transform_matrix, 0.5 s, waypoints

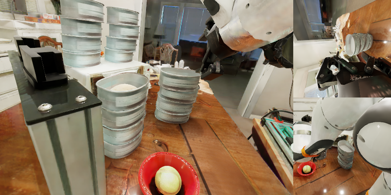R 450 97 308, 33 -84 -44, -16 41 -90, 88. Camera 443 549 363, 29 -85 -44, -92 -37 10
matrix: -0.931 -0.159 0.330 0.450 -0.366 0.410 -0.835 0.097 -0.003 -0.898 -0.440 0.308; gripper: 0.088

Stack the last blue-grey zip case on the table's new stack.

matrix: -0.935 -0.160 0.317 0.451 -0.355 0.416 -0.837 0.099 0.002 -0.895 -0.446 0.308
